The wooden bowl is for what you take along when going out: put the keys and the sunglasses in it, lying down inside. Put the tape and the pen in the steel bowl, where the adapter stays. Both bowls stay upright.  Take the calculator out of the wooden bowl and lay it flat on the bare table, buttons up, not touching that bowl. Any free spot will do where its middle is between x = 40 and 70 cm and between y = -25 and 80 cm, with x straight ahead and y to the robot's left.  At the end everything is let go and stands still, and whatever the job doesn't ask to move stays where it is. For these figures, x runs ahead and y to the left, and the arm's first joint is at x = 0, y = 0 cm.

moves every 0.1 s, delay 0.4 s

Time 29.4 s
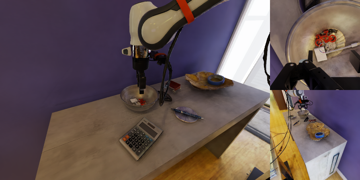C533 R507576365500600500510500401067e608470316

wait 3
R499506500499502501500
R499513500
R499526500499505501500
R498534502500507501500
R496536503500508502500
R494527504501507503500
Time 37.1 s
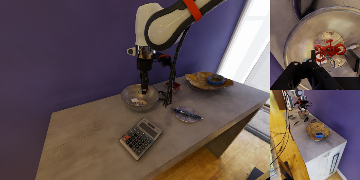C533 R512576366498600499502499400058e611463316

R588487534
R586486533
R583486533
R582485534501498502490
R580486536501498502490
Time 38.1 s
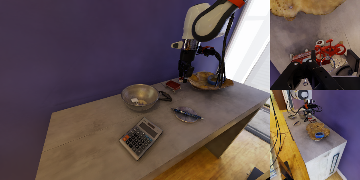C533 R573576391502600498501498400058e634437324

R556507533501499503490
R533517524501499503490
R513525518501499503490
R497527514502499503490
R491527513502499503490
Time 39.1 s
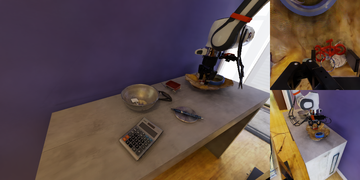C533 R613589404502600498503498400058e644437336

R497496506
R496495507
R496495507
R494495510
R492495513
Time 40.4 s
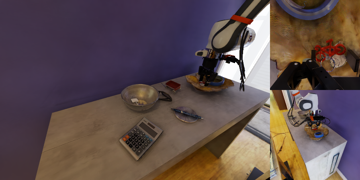C533 R612590403502600498504498400058e643437336

R494499515
R494498514
R494498514
R495499512
R497500508
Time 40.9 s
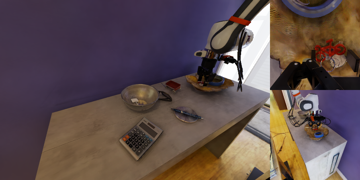C533 R611591404501600499504499400058e643438337

R499501504
hold
hold
hold
hold
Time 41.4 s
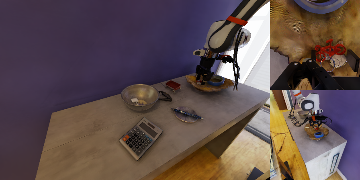C533 R610590408500600501502501400058e643439338

hold
hold
hold
hold
hold
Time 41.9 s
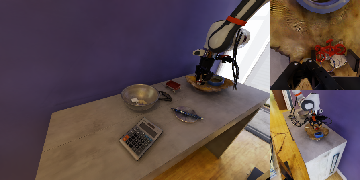C533 R610590408500600501503501400058e643439338

hold
R501502498
R501503498
R501503498499500500514
R501503498500500500508
R501503499500500500508
R501502500
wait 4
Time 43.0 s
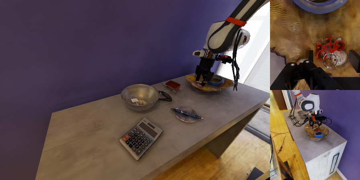C533 R610591407500600500503500400065e643439338

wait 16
R501495501
R501489501
R503473502502499498468
R506456503504498495468
R522446511507496490472
R536443514509496485482
R549458516509496485492
R556474516509497486500
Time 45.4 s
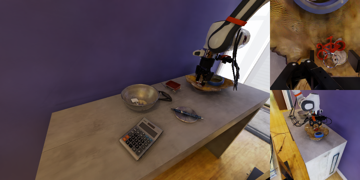C533 R610590408500600501504501400057e643439337

R553488514507498488500
R546495513507498490500
R530496509506499493500
R518497507506499495500
R506497503505500497500
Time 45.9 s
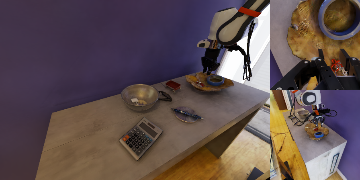C533 R622577417514598511511509401034e644433331

R500496501504500499500
R498495500504500499500
R498494500504500500500
R498494500504501500500
R499495500503501500500
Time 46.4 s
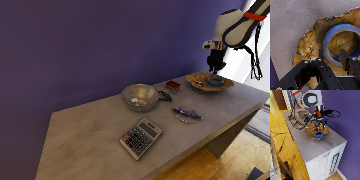C533 R636577421523596515515511402034e645433332

R499495498
R499496498
R500496498
R500496498
R500496499
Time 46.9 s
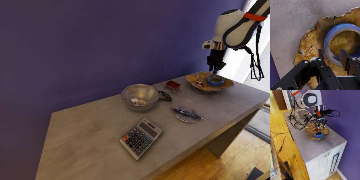C533 R635577422523596517515513402034e644433332

R500497499
R500498499
hold
hold
hold
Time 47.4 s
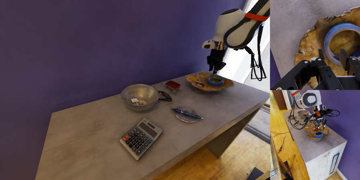C533 R635576422523596518514515402034e644433331

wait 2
R502507503498500498500
R503514505497500497500
R505521506496501496500
R505526508496501496500
R504527510496500496500
R503525511497500497500
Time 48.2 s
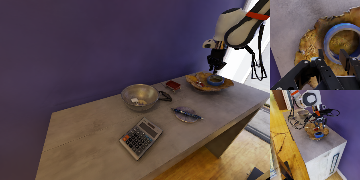C533 R635576421523596517514515402034e644433331

R501522510497500497500
R500519509497500498500
R499518508497500498500
R500517508
R500517507
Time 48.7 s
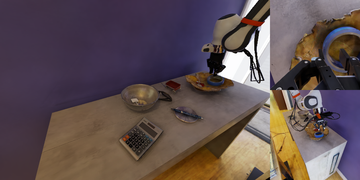C533 R638582422526595515514512402034e642436334

R500516506
R499513505
R498511505
R497509505
R497508505
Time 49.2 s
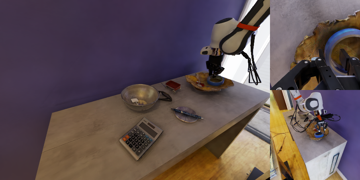C533 R639585423528595514514511402034e641439336

R497508505
R498508504
R499506503
R499504502
hold
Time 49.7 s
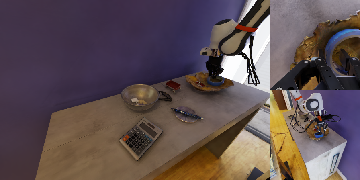C533 R638587423528595514514510401034e641440337

hold
hold
hold
R500501499500500500466
R500501499500500500466
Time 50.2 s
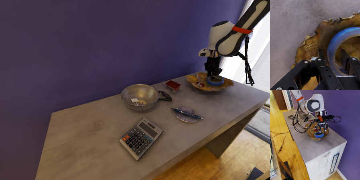C533 R638588424528595512514509401034e640442339

R500500499500500500469
R500499500501500501479
R500497501501500501488
R500498501501500501488
R500498501501500501488
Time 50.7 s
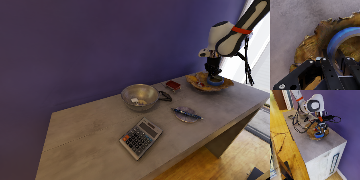C533 R638589424528595512514508401016e640442339

R500498501
R500498500
R500498500
R500498500
R500498499
R501498498
R501498498
R501498498
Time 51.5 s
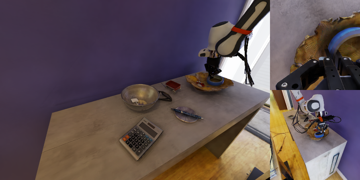C533 R638589425528595512514509401012e640443339

R501498498
R500499498
R500499498
hold
hold
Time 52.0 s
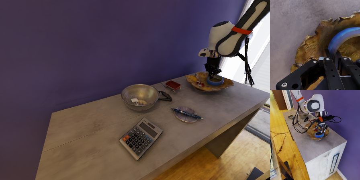C533 R638589425527595513514509401012e640443339

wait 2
R500494500
R499488500
R500471499
R501457499
R491451492499501499490
R481449486498501500490
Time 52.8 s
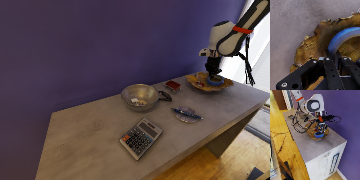C533 R638588424527595513513509401012e641441338

R458459475497502502490
R441470467497504503490
R428482462497505504490
R421491460497506504490
R419495462497506504490
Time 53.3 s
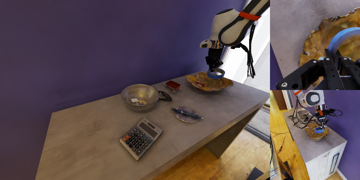C533 R633574425524596514514510401012e644434333

R419497466497507503490
R420497469497507503490
R419499471497507503490
R418501472498507503490
R417504473498507503490
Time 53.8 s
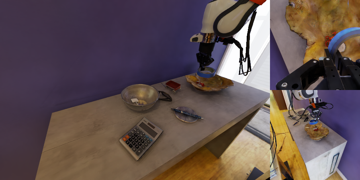C533 R605567410516598511511509401012e643430325

R416507473497507502490
R416508472497506502490
R415508473497506502490
R414509472497506502490
R413509472497507502490
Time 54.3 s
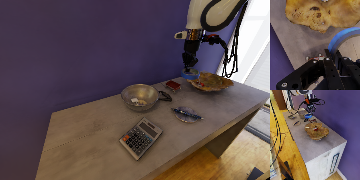C533 R574563397508599508506508401012e637432321

R412510472497507502490
R412512472498507503490
R411515471497507503490
R418523473497506503490
R424529475497506502490
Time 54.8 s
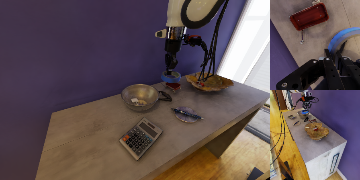C533 R543561384501600506502506400012e628440320

R445544484498505501490
R462556490498504500490
R479565496498504499490
R487567499499503498490
R490559500499503499490
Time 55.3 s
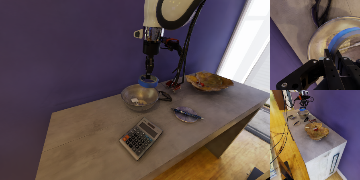C533 R514562373493600504497504400012e618453319

R491550500
R491538500499503500490
R492530499
R492522498
R493517497
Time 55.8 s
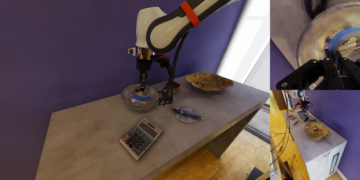C533 R509580371494600503496503400012e611467320

R494515497
R495515497
R496515496
R496516496
R497514497
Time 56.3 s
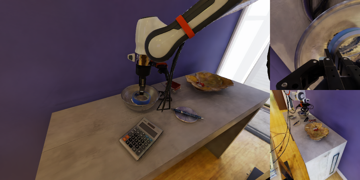C533 R508586372494600503496503400012e610473321

R498510498
R498505499
hold
hold
R503499499
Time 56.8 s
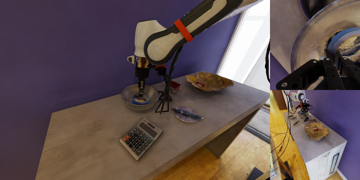C533 R507589371494600502494502400012e609475321

R503499498
R503499499
R503499499
R503499499
R503499499
R503499499
R502499499
R502499499
R502499499
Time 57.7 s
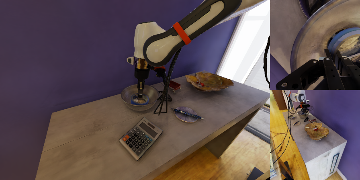C533 R506590371494600502493502400012e609477322

R502499499501500500518
R501499499501500500518
R501499500501500500518
R501498500501500500509
R501498500
R501498501
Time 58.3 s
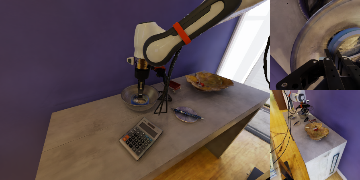C533 R506590371494600502493502400016e609477322

R501498501
R501498502
hold
hold
hold
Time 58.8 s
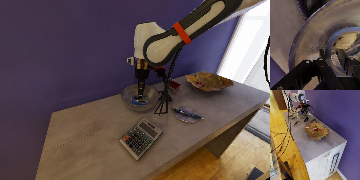C533 R507590371495600502493502400030e609476321

hold
R498501501
R498501501
hold
hold
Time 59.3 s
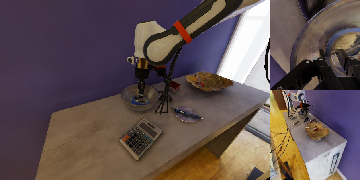C533 R507589371495600502493502400030e609476321

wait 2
R500495500
R500488500
R500471500
R501455500
R509449500501501499506
R520448499502502499506
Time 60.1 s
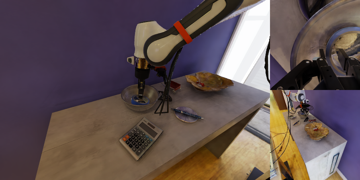C533 R507589371494600503493502400030e609475321

R546462500505504498505
R568476502509507499500
R581491502511508500500
R589501499511508500500
R583513494509507500500
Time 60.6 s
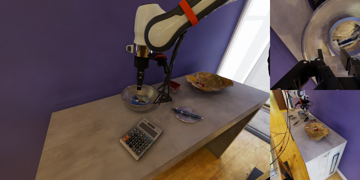C533 R506575373491599506492506401036e612466319

R570517493507506500500
R545515492505504501500
R525511493504502501500
R510504495
R502499498
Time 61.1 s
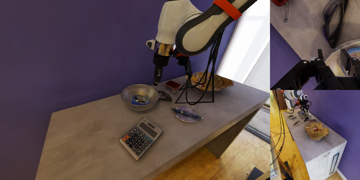C533 R530573378492597522482520404036e619447313

R498495500
R497494501
R496494502
R496495501
R497496501
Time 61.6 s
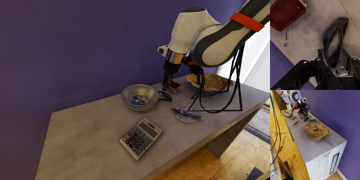C533 R540578376492596526479524405036e620444309

R498498501
hold
hold
hold
R498505502500501501500
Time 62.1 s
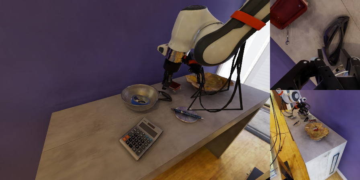C533 R539577376491596527479524405036e621443309

R497510504
R495521508500503504500
R494529511501503505500
R493534513501503506500
R492534512500503505500
R491530510499502503500
R489524509499501503500
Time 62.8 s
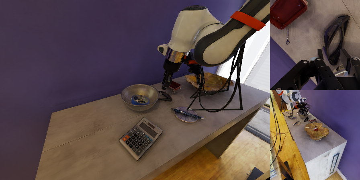C533 R539578377490596527478525406036e620444309

R488520508
R488518507
R490516506
R490516505
R490517505
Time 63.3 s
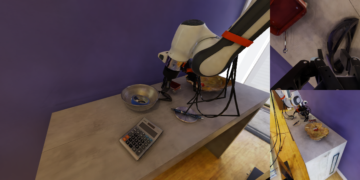C533 R539586379489595529475525406036e617449312

R491516505
R491514505
R492512504
R492510504
R493509503
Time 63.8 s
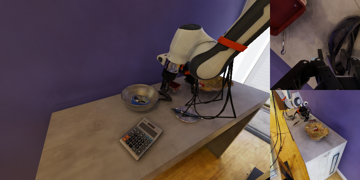C533 R538589380488595529475525406036e616452313

R493509503
R494508503
R496506502
R498503502
hold
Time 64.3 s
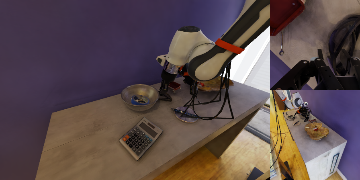C533 R538590381488595529475525407036e615453313

hold
R500498499
R501498498
R502499498
R502499499
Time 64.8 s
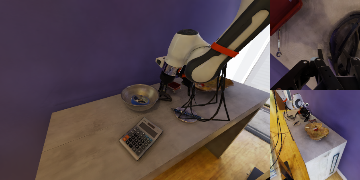C533 R536593382486595528474524406036e614456315

R502499499
R502499499
R502499499
R502499499
R502499499500500499464
R502499499500500499464
R502499499500500499467
R502499499500500499477
R502499499500500499487
R502499499500500499488
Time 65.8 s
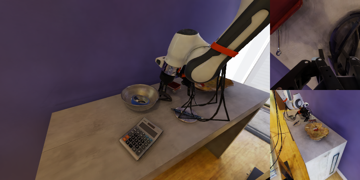C533 R536593382486595528474524406028e614456315

R502499499500500499488
R502499499
R502499499
R502499499
R502499499
R502499499
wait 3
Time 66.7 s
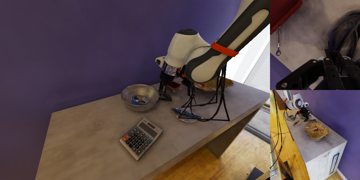C533 R536593382487595528474524406012e614456315

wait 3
R503498504
R508497508
R514493513
R518489516
R514472513
R508456508
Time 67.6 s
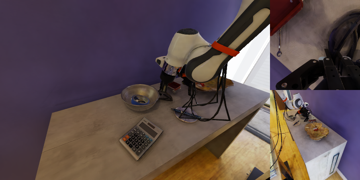C533 R537592382487595528474524406012e615455314

R503444503
R502437498
R517444501499501501490
R533454506499503500490
R557472514500506500490
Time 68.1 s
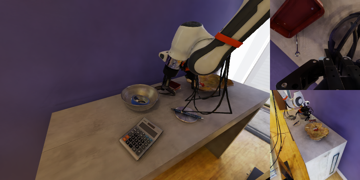C533 R541585387488595529474525407012e618450315

R574484520500508499490
R583494523500508500490
R584498525501508502490
R583499526501507503490
R581499526502506503490
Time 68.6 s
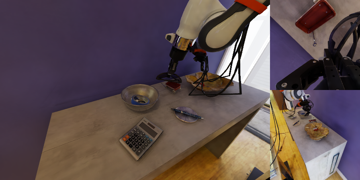C533 R551567390489595528469524408012e629436314

R579498527502506503490
R578497528502506504490
R577497529502506504490
R577496531503506504490
R575499531503507503490
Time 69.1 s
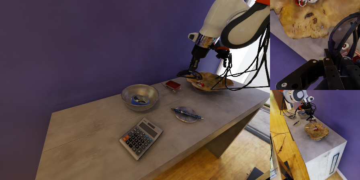C533 R584568400495596528459524412012e640429317

R572502530503508503490
R560511527503507503490
R550519525503505504490
R528530520503503504490
R512540517504502503490
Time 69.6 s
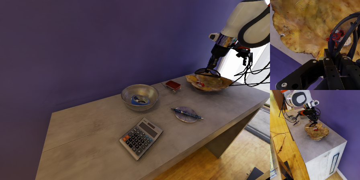C533 R618570409498596528450523417012e651425324

R499541514504501502490
R492540513504500502490
R491531516503500502490
R492524519504501502490
R494514521504502502490
